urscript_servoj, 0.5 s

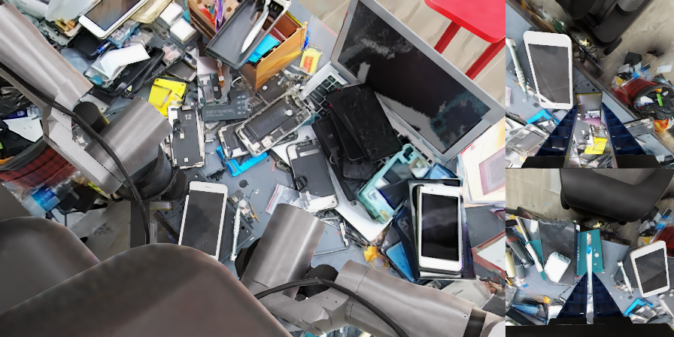R joints -81 -24 100 -106 116 -67 3, 212 12 74, -1 0 -100, -28 96 0, 7. L joints -49 75 -92 -132 -138 -60 -38, 174 261 66, 0 0 -100, -70 71 0, 42. Camera 144 -13 912, 21 21 -95, 71 -70 0
servoj([-1.4143, -0.4217, 1.7476, -1.8555, 2.0184, -1.1665, 0.0604]) # right
rq_move(238) # right
servoj([-0.8543, 1.3091, -1.6024, -2.3074, -2.4099, -1.0398, -0.6652]) # left
rq_move(148) # left

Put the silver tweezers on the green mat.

servoj([-1.3304, -0.3770, 1.7498, -1.7922, 2.0976, -1.1786, 0.0483]) # right
rq_move(255) # right
servoj([-0.7817, 1.2310, -1.5913, -2.2527, -2.4884, -1.0569, -0.6543]) # left
rq_move(191) # left
